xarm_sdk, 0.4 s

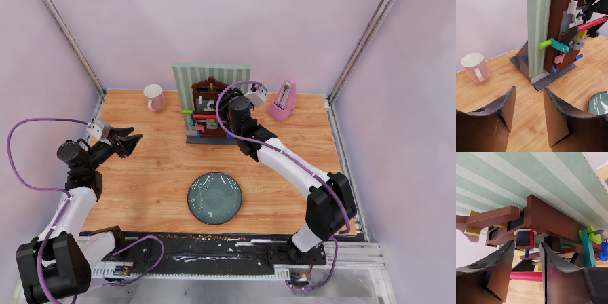R 440 -35 298, 96 20 -20, -2 -66 -75, 34. L 332 253 255, 80 -60 4, -60 -80 -1, 38. Camera -120 -49 917, 50 -1 -86, 1 -100 2
right.set_servo_cartesian([439.9, -34.5, 297.5, -105.2, -38.6, -68.4])
right.set_gripper_position(335)
left.set_servo_cartesian([331.8, 252.5, 254.9, -9.1, -87.6, 151.9])
left.set_gripper_position(375)

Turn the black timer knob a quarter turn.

right.set_servo_cartesian([401.9, -32.3, 314.2, -108.7, -45.6, -65.6])
right.set_gripper_position(343)
left.set_servo_cartesian([331.8, 252.5, 255.1, -11.9, -87.5, 154.7])
left.set_gripper_position(373)
